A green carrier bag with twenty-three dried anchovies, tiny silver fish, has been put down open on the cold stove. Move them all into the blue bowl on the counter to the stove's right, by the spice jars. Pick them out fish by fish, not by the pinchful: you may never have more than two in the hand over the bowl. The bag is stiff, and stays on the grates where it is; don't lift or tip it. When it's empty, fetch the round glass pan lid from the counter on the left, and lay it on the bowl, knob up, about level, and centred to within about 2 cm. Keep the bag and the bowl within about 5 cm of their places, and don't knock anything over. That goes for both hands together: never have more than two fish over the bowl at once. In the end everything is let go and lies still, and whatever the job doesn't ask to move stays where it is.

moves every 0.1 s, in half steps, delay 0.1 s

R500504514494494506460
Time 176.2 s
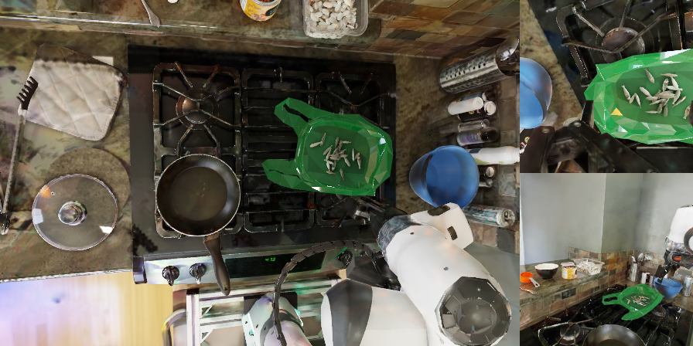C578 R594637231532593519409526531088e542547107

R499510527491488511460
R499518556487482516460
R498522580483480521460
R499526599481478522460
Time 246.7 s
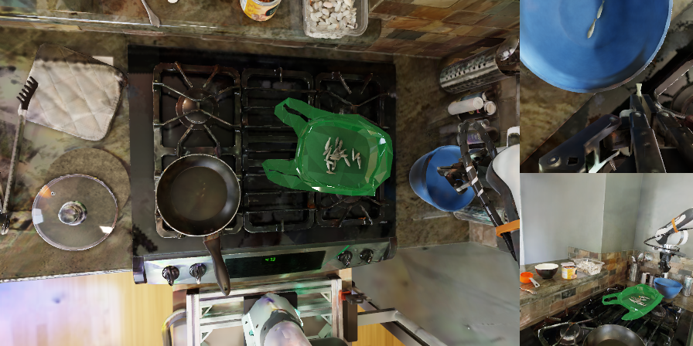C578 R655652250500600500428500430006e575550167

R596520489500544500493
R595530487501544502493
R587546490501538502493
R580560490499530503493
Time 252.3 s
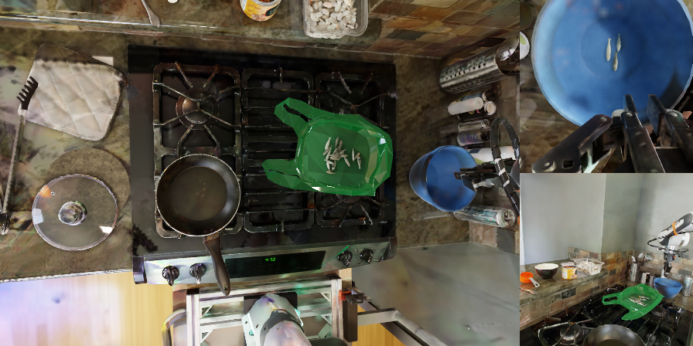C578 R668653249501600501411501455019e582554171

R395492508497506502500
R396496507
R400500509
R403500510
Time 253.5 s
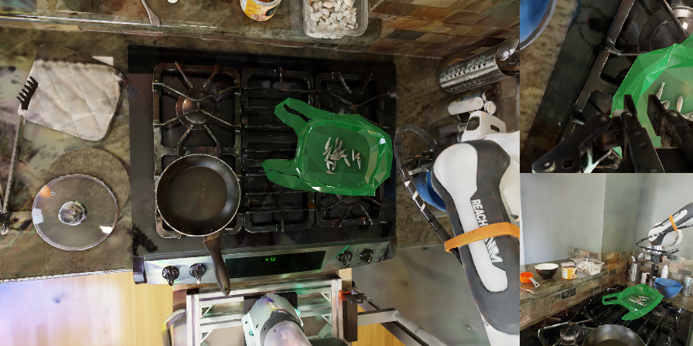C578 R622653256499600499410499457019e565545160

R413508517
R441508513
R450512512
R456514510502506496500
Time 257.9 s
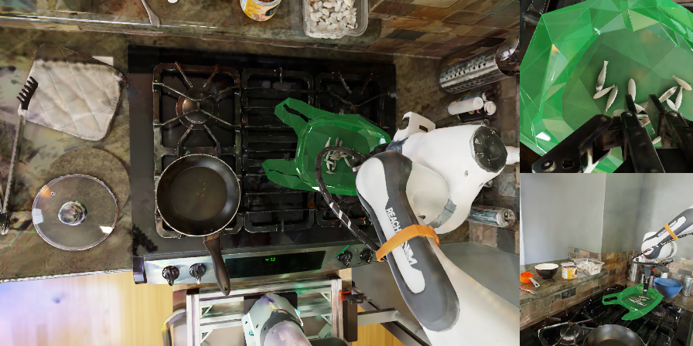C578 R599668256500600498408499461019e561544160

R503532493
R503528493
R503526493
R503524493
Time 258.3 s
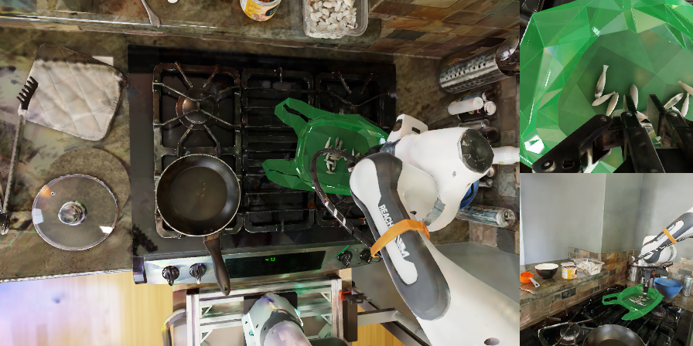C578 R599673256500600498408499461019e562545162

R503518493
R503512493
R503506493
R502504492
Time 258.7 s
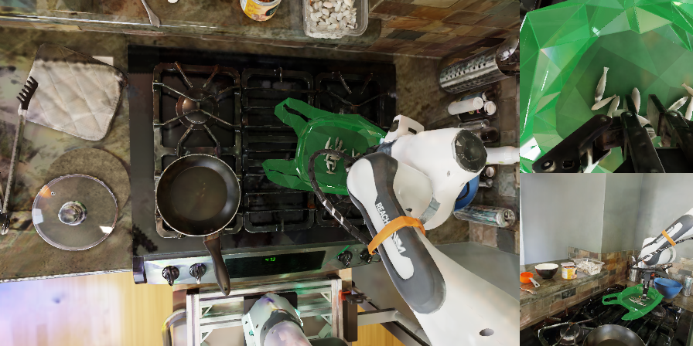C578 R600675256500600498408500460019e563545163

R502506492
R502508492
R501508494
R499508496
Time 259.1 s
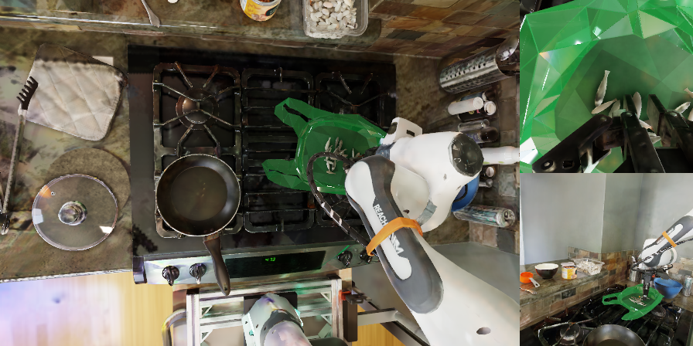C578 R600676255501600499409500459019e563545163

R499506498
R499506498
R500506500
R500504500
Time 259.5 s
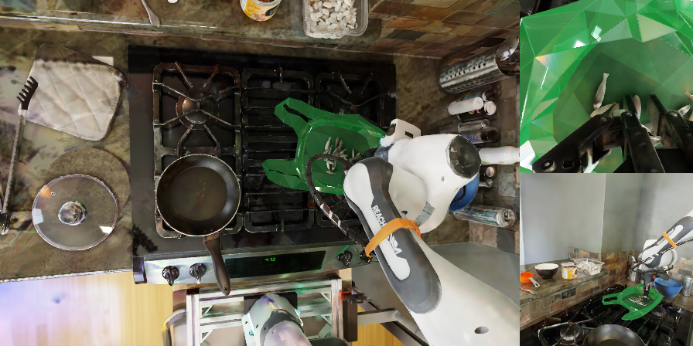C578 R600677255501600500409500459019e563545163

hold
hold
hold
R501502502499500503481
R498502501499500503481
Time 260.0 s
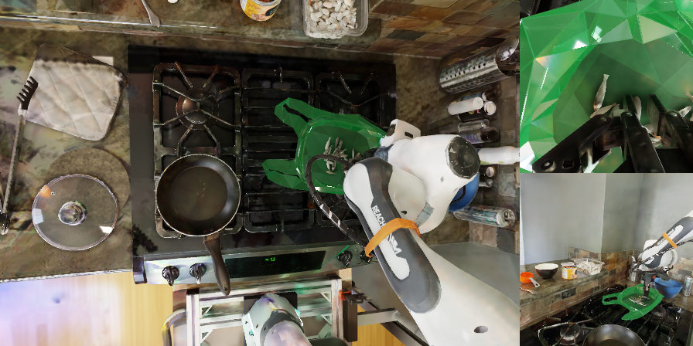C578 R600677255501600500409500459017e563545164

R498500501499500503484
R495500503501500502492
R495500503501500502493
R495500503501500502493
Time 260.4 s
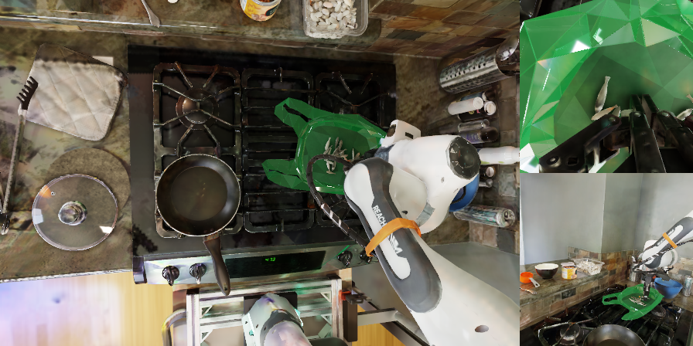C578 R600678255501600500409500459007e563545164

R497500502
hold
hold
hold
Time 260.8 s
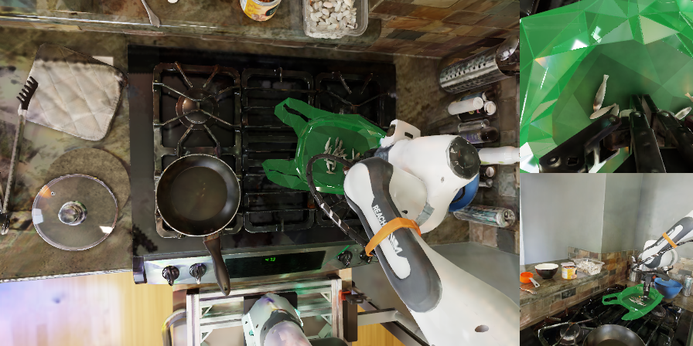C578 R600678255500600500409500459007e563545164

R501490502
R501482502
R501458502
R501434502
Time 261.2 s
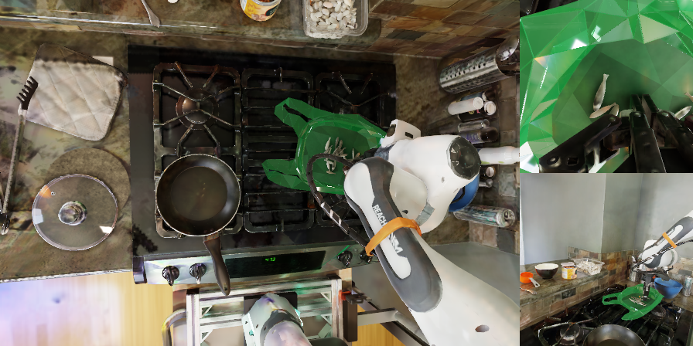C578 R600677255500600500409500459007e563545163

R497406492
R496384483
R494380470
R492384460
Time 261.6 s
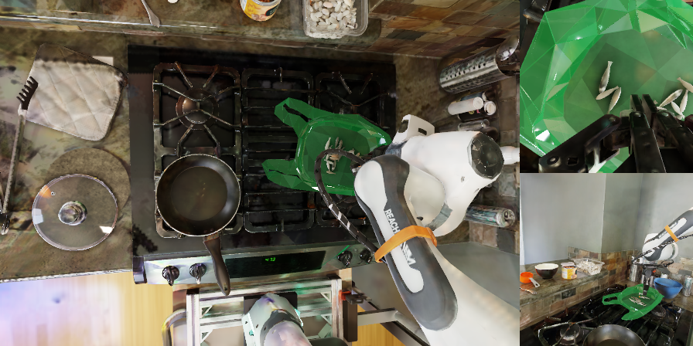C578 R600667256500600501409501459007e561544159

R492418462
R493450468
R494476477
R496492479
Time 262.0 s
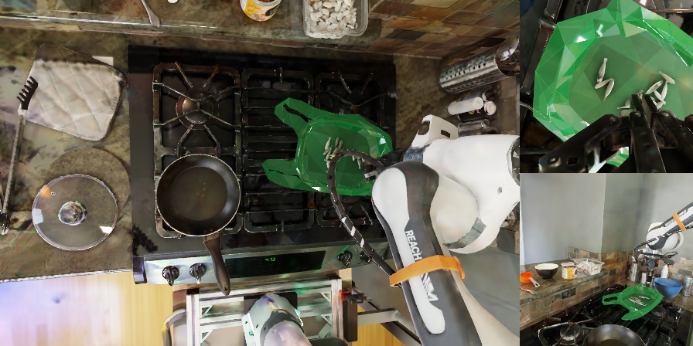C578 R600655254500600502409501459007e558542151

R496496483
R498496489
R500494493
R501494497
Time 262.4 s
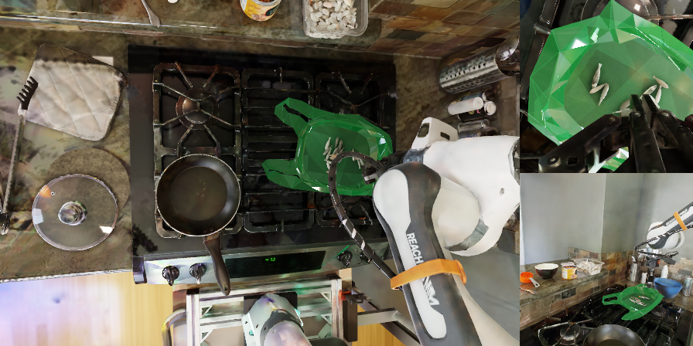C578 R599655252500600500409500459007e557541150

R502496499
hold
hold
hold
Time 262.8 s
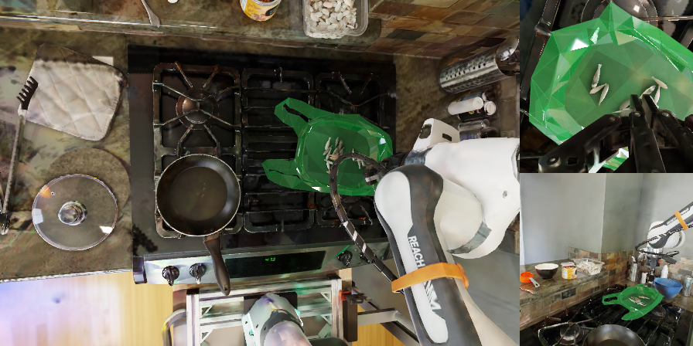C578 R599654251500600500409500459007e557541149

hold
R501516497
R502530492
R506556487
R508570490
R509566496
R508566502
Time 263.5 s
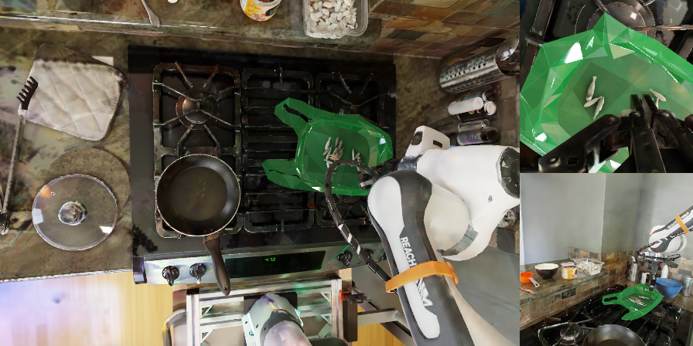C578 R599660248499600499409499459007e558541150

R508558509
R508552512
R508546512
R509540513
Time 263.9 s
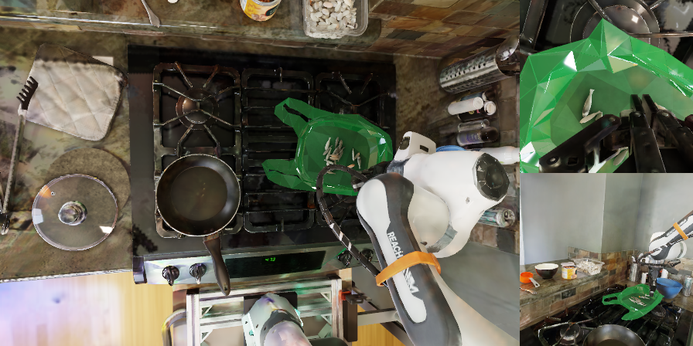C578 R599668246499600499409499459007e559542153

R509532513
R509528513
R507528514
R507528514
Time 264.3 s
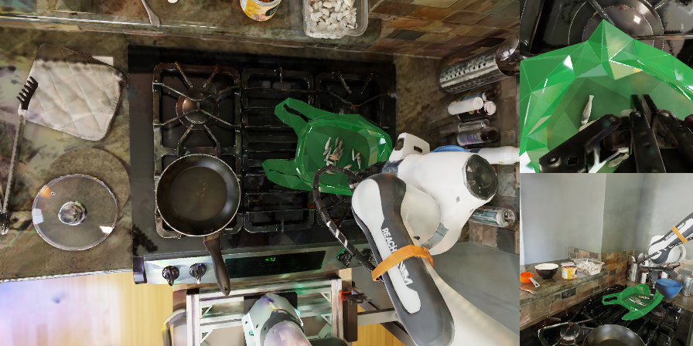C578 R600671246499600499409499459007e560543155

R506530513
R506526513
R506520513
R507516514
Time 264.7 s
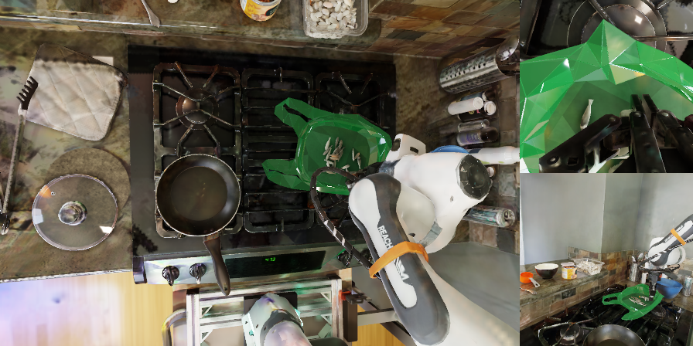C578 R600674246499600499409499459007e560543156

R507512514503500498519
R507510514503500498519
R505510511502500499518
R503508508500500500510
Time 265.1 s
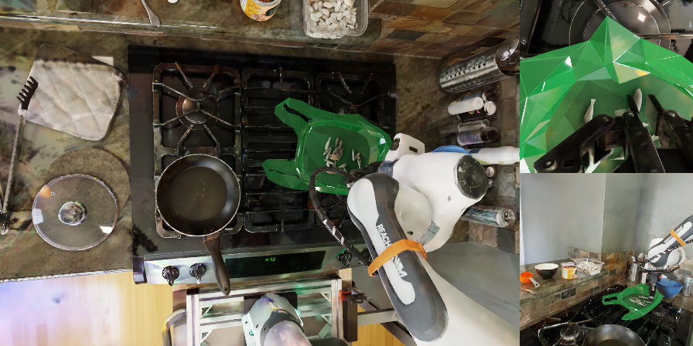C578 R600675247500600500409499459020e561543157

R502504506
R502500506
R502496506
R502496506
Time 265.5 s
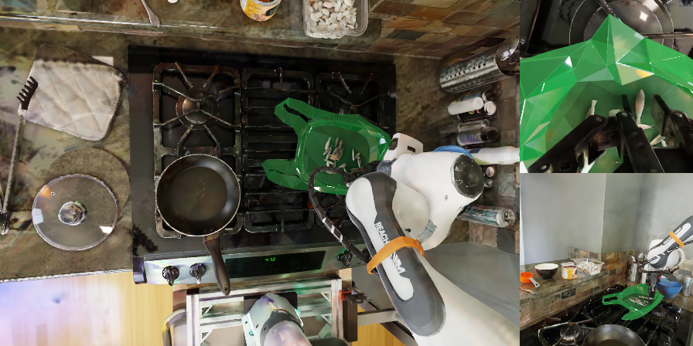C578 R600676247500600500409500459026e561543158

R502498503
R500498500
hold
hold
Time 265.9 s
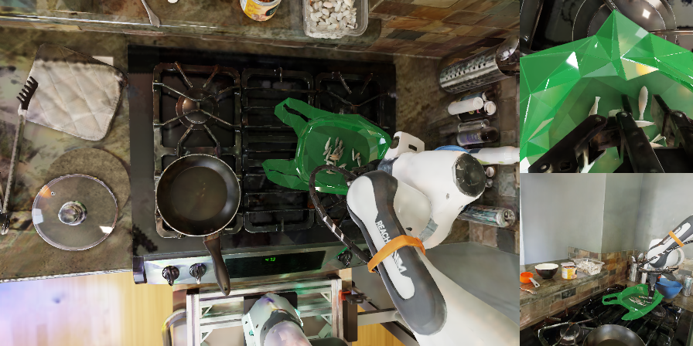C578 R601676248500600500409500459026e561544158

hold
hold
hold
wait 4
R500484500
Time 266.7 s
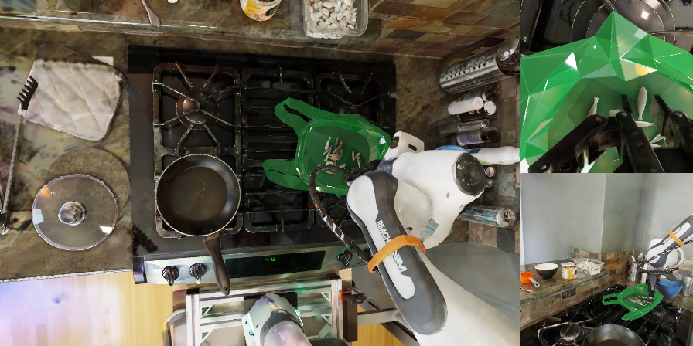C578 R600676248500600499409499459026e561544158

R500470500
R498432504
R494396509
R491404511
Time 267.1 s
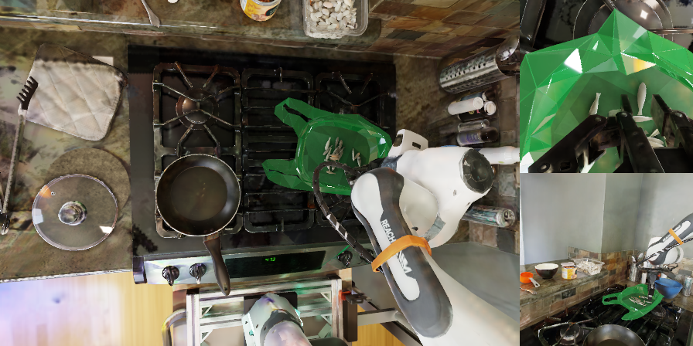C578 R601672249499600498409499459026e561543157

R488428511
R487462509
R487486506
R491496504
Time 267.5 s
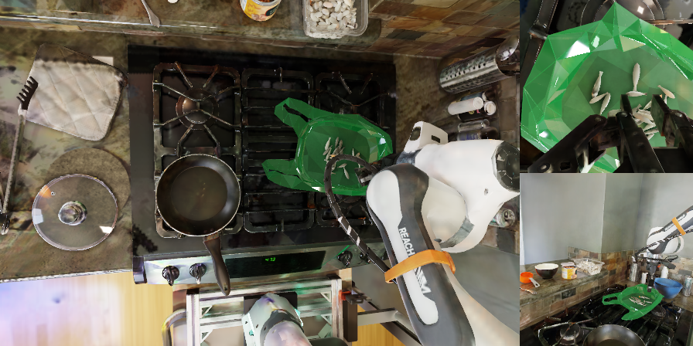C578 R600661251499600499409499458026e559542152

R492498503
R494498502
R494498502
R494498502
R494498502
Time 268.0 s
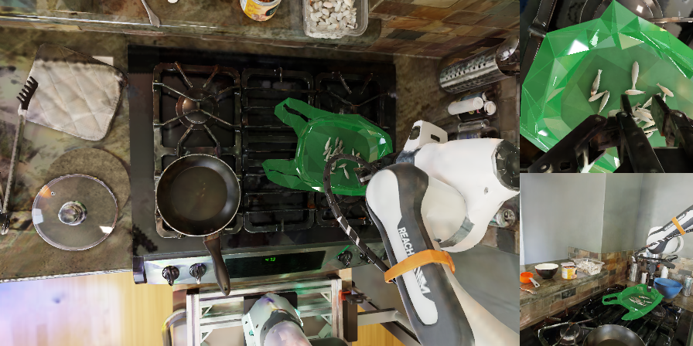C578 R600661251499600499409499458026e559542152

R496498501
hold
hold
hold
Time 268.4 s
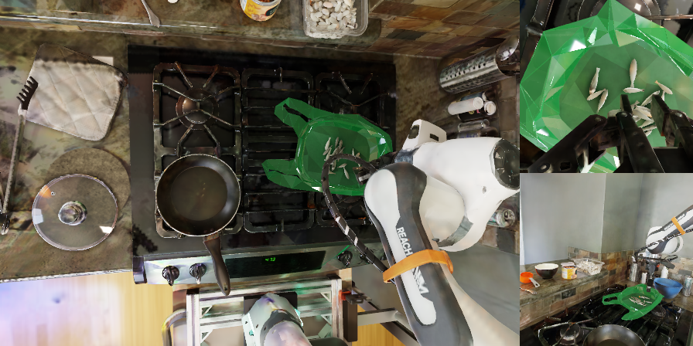C578 R599661251499600499409499459026e558542152

hold
R502508489
R504516481
R505540472
R506558469502502499500
R508558476
R507558486
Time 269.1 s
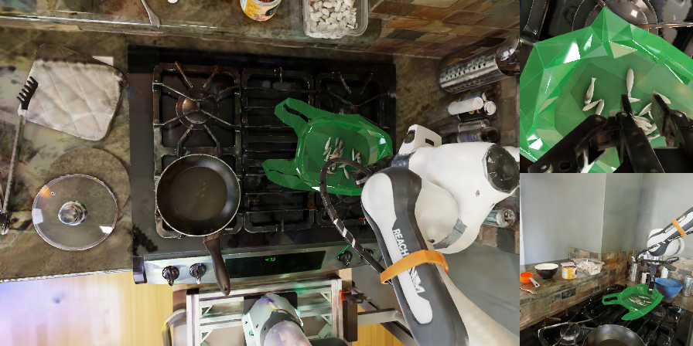C578 R599664248499600498408498460026e559542153

R507554493
R509542499
R507538500
R508536502
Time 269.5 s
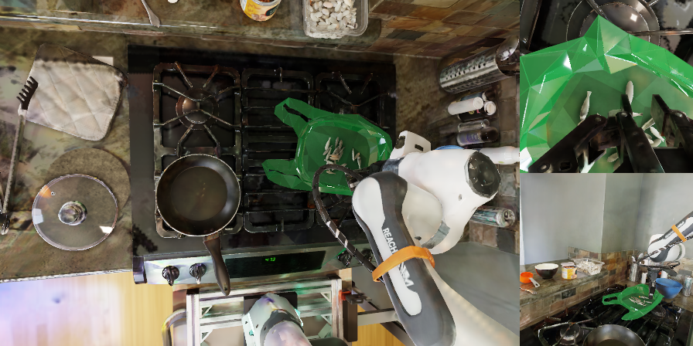C578 R599670247499600498408498460026e559542154

R507536500
R507536500
R507532500
R508530502
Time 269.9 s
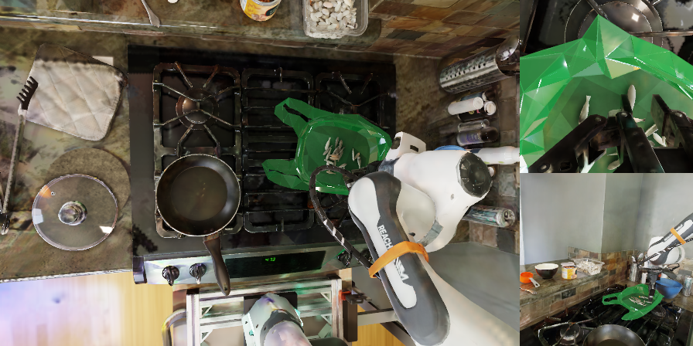C578 R599673247499600498408498460026e560543156

R508530502
R509528503
R508524502
R508520502
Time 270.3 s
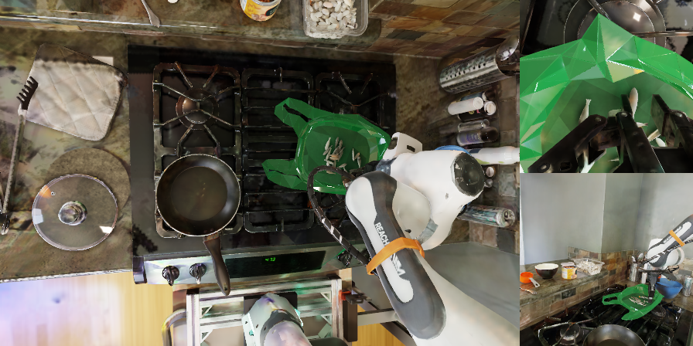C578 R599675247499600498408498460026e561543157

R508516502
R508514502
R508512502
R506512498
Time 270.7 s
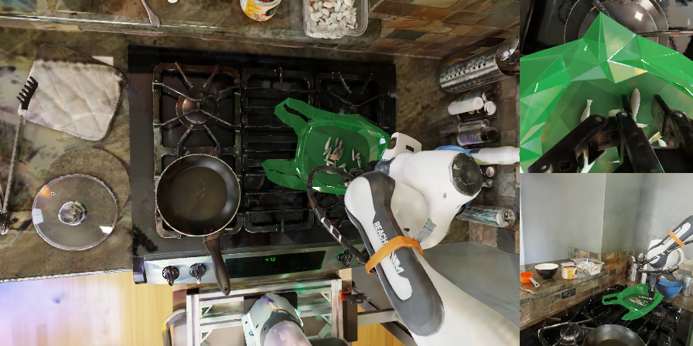C578 R599676247499600499408499460026e561543158

R503508498
R502504499
hold
hold
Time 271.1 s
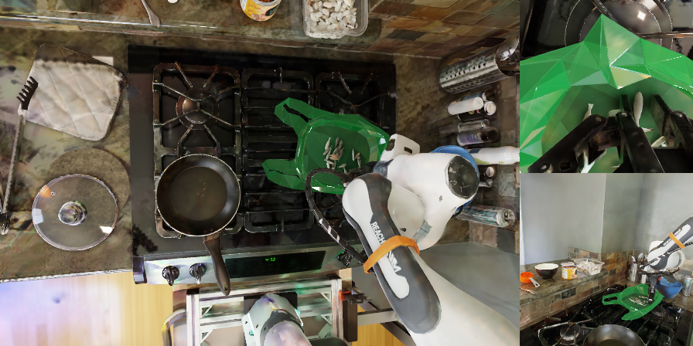C578 R599678247500600500408500461026e561544158

hold
R502498499500500500474
R502498499500500500474
R500498500500500500477
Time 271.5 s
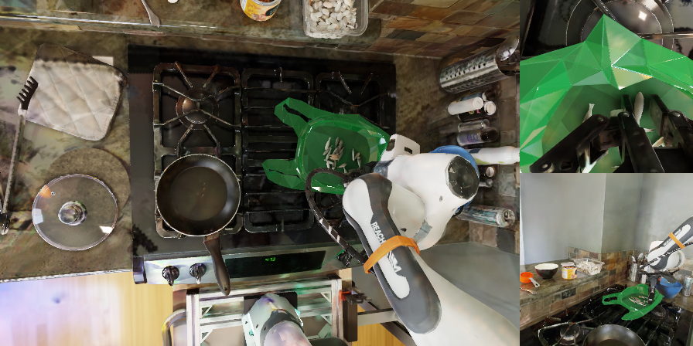C578 R600678247500600500408500460018e561544158

R500498500500500500486
R498498501500500500492
R498498501500500500493
R498498501500500500493
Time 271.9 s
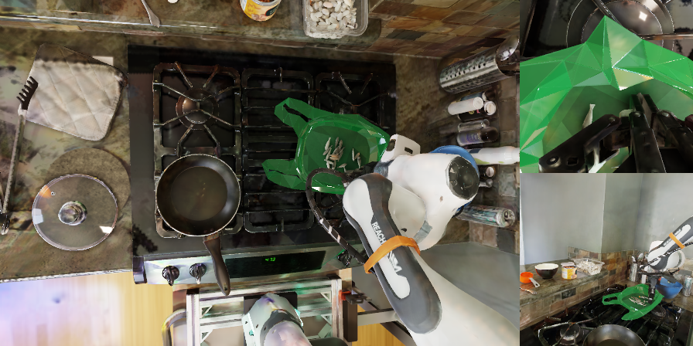C578 R600678247500600500408500460007e561544158

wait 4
R500490500
R500480500
R500456500
R499436498
R499410491
R497392485
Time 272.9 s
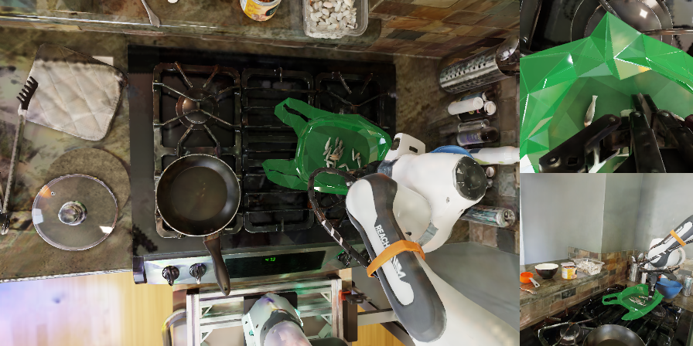C578 R600673248500600501408501460007e560543155

R497390473
R497394463
R499428467
R499460474
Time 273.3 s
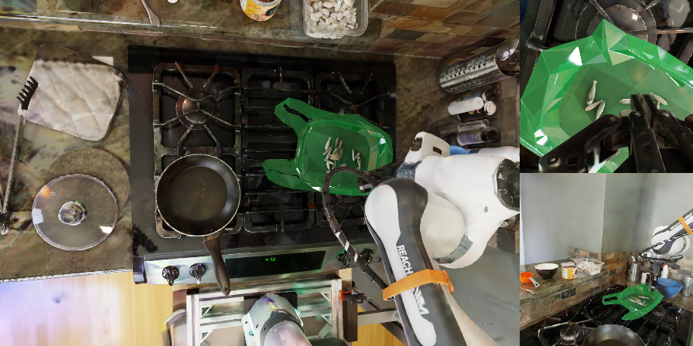C578 R600658246500600502408501460007e556541147

R501486483
R500500486494500502493
R500504486494500502493
R501504487494500502493
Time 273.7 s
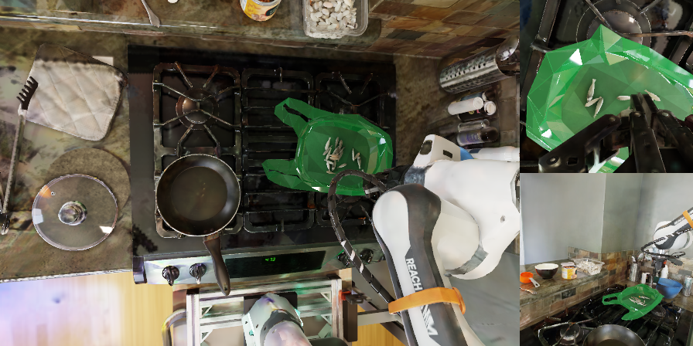C578 R599654245500600502408501460007e555541143

R503502491
R504502495
R503500498
hold
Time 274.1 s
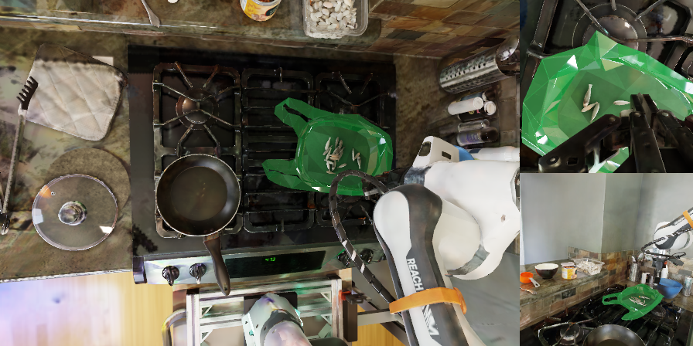C578 R599655243499600500408499460007e555541143

hold
hold
hold
hold
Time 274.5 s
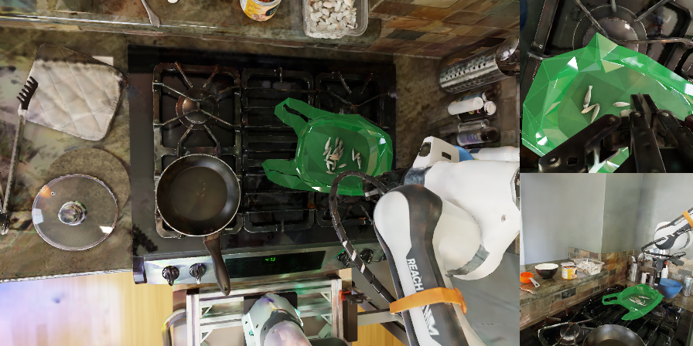C578 R600655243500600500408499460007e555541143

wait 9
R513498501500508500493
R530496502500516500493
R557494503500524500493
R578492505500528500493
R593494505499528498493
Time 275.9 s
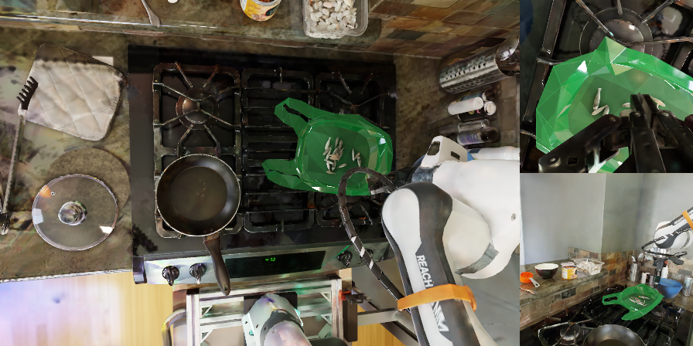C578 R604654243499600500406499466007e556541144

R601496507499530498493
R601498507499530498493
R599500508498530501493
R600500510498530501493
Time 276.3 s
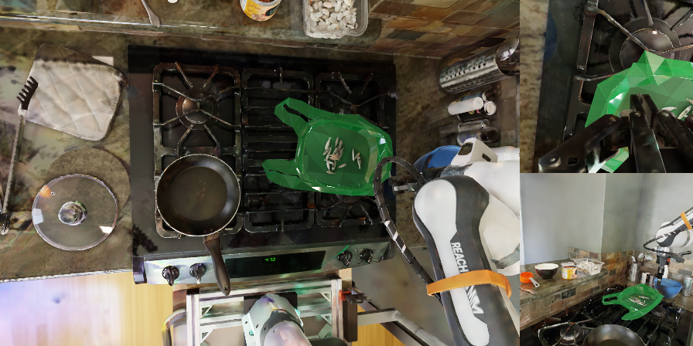C578 R619653244500600500402500479007e560542149

R599500511498530501493
R598502514498530501493
R597502515500530500493
R597502515501530502493
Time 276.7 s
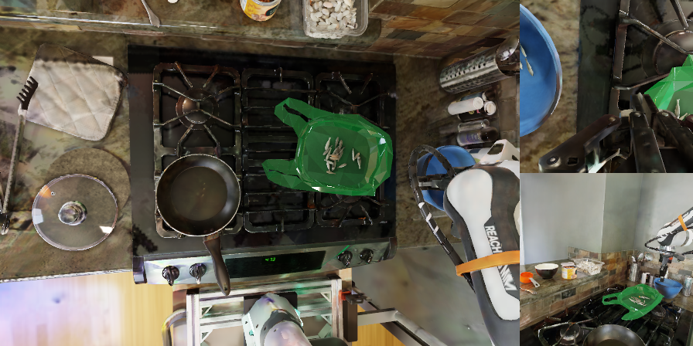C578 R634652244501600499400501492007e565543155

R597502515501532502493
R597500515502532503493
R596500518503532505493
R594504519503532505493
